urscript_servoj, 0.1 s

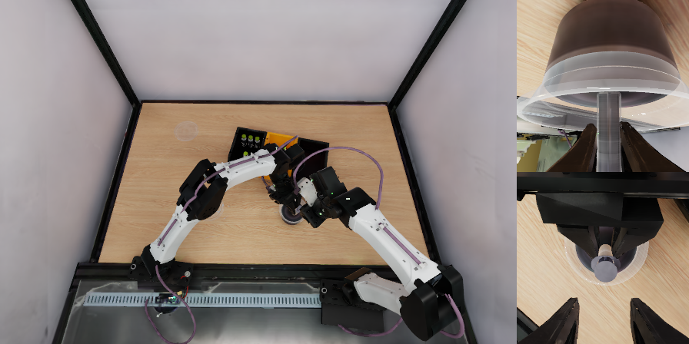R joints 34 69 53 -52 -7 -15, 211 -139 140, 24 30 -92, 77 -64 0, 36. L joints -46 134 110 -63 39 -96, 241 -107 70, -43 -46 -78, 74 -68 0, 15. Camera -133 -22 968, 49 5 -87, 11 -99 0
servoj([0.5980, 1.2067, 0.9251, -0.9115, -0.1144, -0.2580]) # right
rq_move(159) # right
servoj([-0.7991, 2.3433, 1.9279, -1.0978, 0.6851, -1.6673]) # left
rq_move(214) # left

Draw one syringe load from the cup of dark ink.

servoj([0.6198, 1.2510, 0.9120, -0.8235, -0.0991, -0.2316]) # right
rq_move(158) # right
rq_move(255) # left
